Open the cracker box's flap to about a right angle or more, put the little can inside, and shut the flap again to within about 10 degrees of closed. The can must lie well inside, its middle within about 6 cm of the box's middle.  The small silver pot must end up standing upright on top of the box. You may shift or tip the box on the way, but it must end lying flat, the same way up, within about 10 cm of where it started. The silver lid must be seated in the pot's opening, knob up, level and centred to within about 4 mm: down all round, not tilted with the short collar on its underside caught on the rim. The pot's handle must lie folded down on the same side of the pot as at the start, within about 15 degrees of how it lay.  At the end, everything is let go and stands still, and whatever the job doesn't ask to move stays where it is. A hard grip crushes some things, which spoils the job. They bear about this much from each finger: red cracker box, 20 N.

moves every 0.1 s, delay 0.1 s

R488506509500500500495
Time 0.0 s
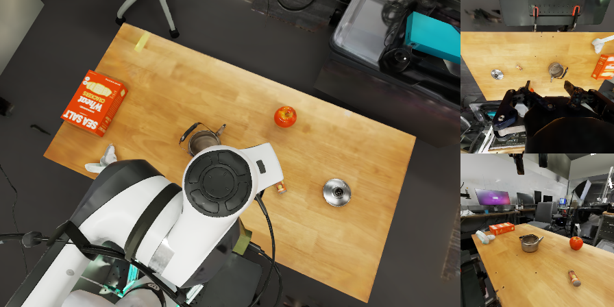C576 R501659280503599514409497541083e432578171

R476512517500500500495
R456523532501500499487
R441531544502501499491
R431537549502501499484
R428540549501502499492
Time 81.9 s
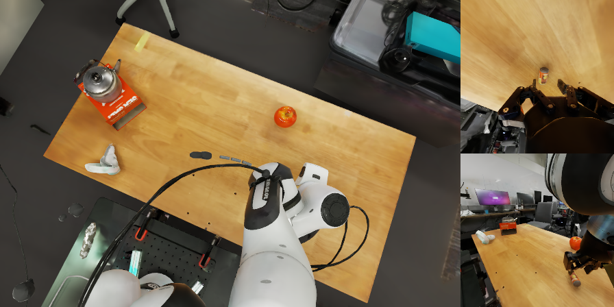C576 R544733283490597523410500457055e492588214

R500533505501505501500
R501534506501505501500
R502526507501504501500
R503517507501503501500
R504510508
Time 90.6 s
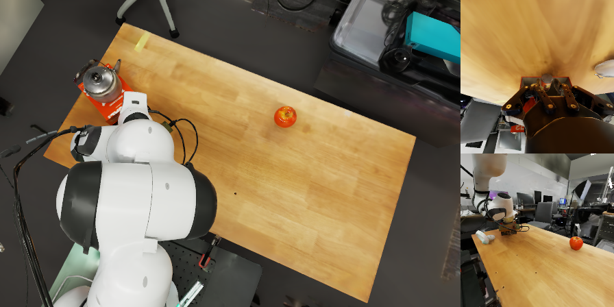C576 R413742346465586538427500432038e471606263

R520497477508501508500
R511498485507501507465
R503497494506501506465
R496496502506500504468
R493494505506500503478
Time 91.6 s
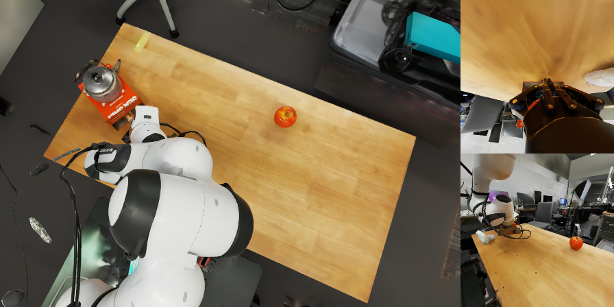C576 R419741340460580544426500433003e485611258

hold
hold
hold
hold
R494501506501500501497
R489502513503500503497
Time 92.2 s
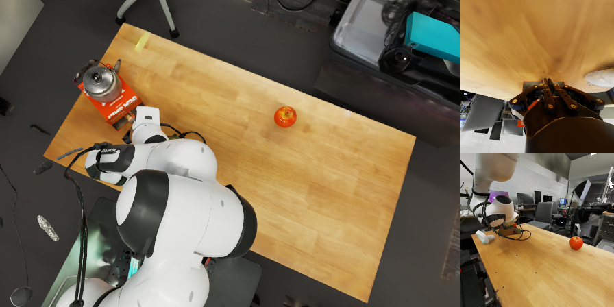C576 R419741340459580545426500433003e486612259

R485503518503500503497
R482505522503500503500
R481505524
R481505524
R482505524
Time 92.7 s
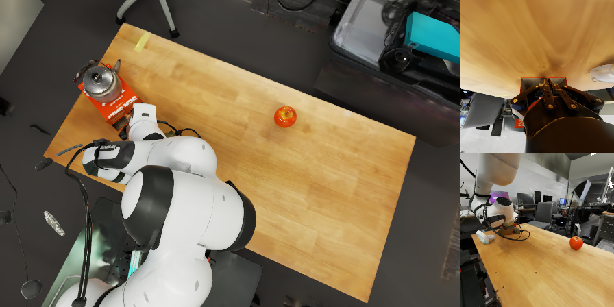C576 R414741344457577547426500433000e486616261

R484505523
R490506517
R495506511
R499506507
R500506506
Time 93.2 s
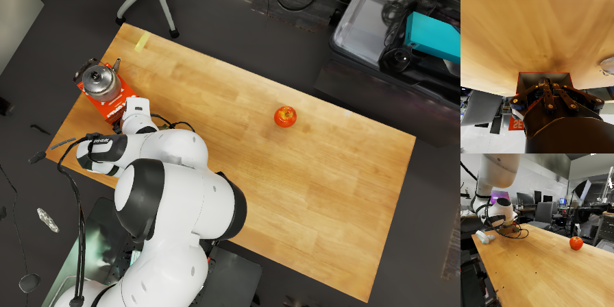C576 R409741349456576548427501432000e483618264

R501506505
R500506505
R499505504
R499503502
R499502501
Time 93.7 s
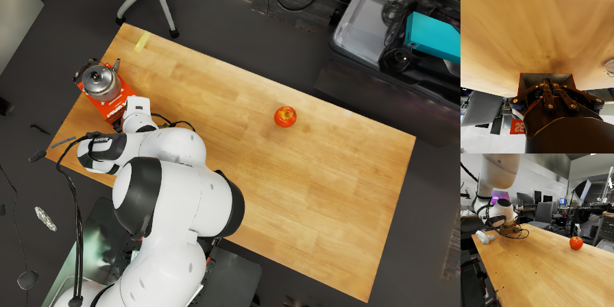C576 R409742350457576548426501432000e482618265

hold
hold
hold
R510496487497500498500
R521494476495500496500
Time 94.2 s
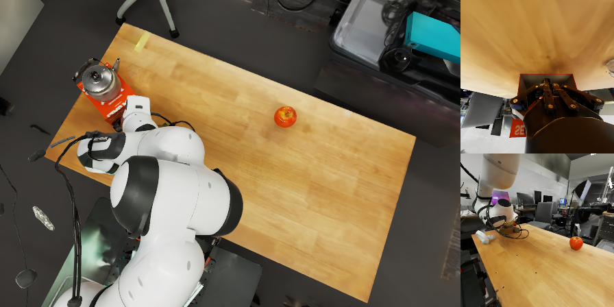C576 R409743351457577548426500433000e481618265

R531487465492500493500
R539479455490499491500
R535459460488499488500
R527443466487499487500
R517428474487500486500
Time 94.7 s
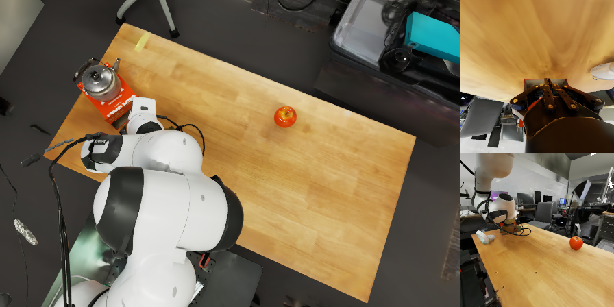C576 R417739344462583540426498433000e478606258

R511420478488500485500
R511432478490500486500
R513448478492500487500
R514472480494501491500
R513489482496501494500
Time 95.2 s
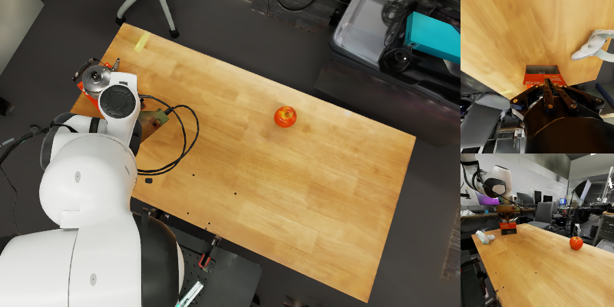C576 R418714341473592529427499432000e460583241

R510500485498501497500
R507504488
R507504490
R506503492
R505501494
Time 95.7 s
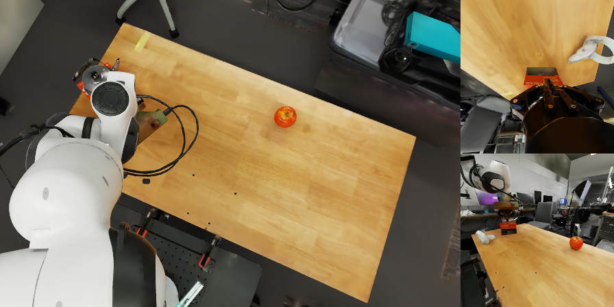C576 R420713339476593527426500433000e456580237

R503499496
R501498498
R500498499
hold
hold
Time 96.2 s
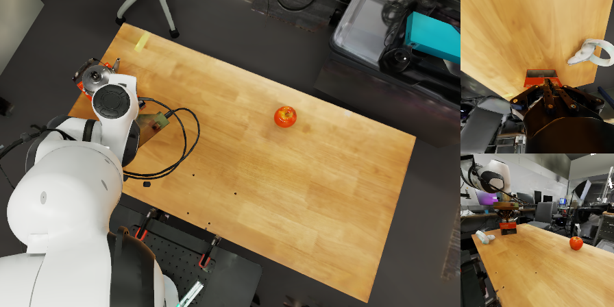C576 R421713337477594526425500433000e456580236

hold
R500501502
R500501502
R500501502
hold
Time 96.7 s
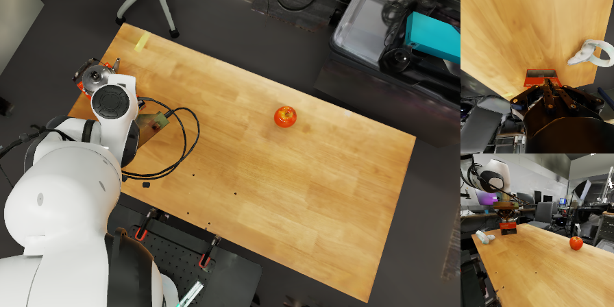C576 R421712337477594527426501433000e456579235

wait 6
R493498512502500503500
R486494523505500505500
R478492538505500506500
R470492548505500506500
R469495549503500505500
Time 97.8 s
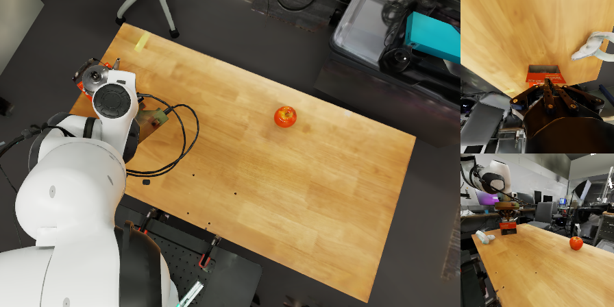C576 R419711343474592531426502433000e458581238

R471499546501500504500
R479510533
R486519522
R493528512
R496532508
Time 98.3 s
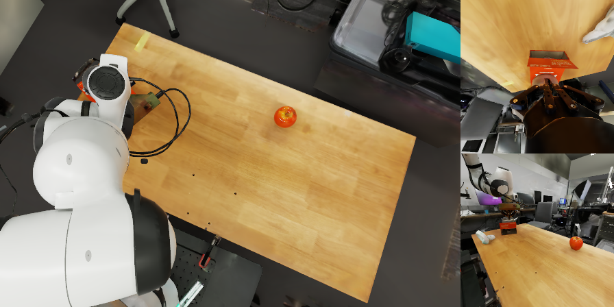C576 R412713354471590533427501432000e458587248

R496530506
R496527505
R495517505
R495509505
R502500497
